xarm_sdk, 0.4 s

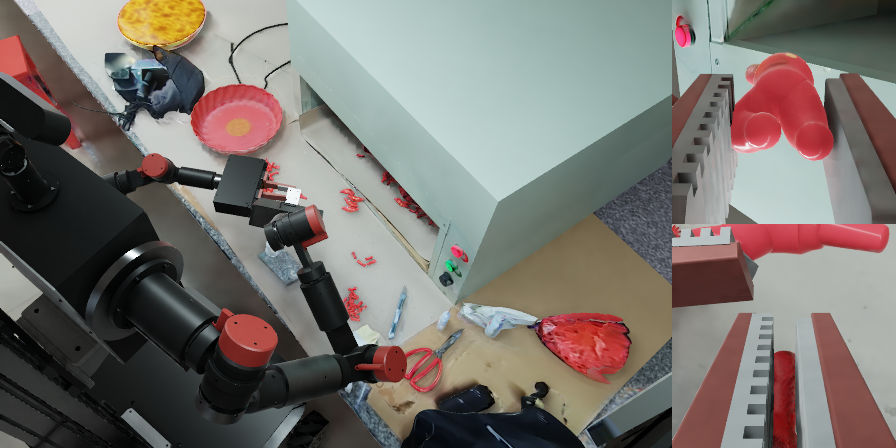R 402 -119 162, 58 38 -72, 46 -88 -10, 4. L 429 -81 155, 46 -89 -3, 89 46 0, 18. Camera -122 -639 1248, 43 33 -84, 61 -79 0
right.set_servo_cartesian([402.1, -119.4, 161.7, -172.0, -43.6, 21.9])
right.set_gripper_position(53)
left.set_servo_cartesian([428.8, -81.1, 155.2, 179.6, 88.4, 117.0])
left.set_gripper_position(221)

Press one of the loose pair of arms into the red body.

right.set_servo_cartesian([410.4, -117.6, 166.4, -172.1, -43.4, 21.8])
right.set_gripper_position(0)
left.set_servo_cartesian([430.4, -79.6, 154.4, 157.4, 88.0, 94.8])
left.set_gripper_position(153)
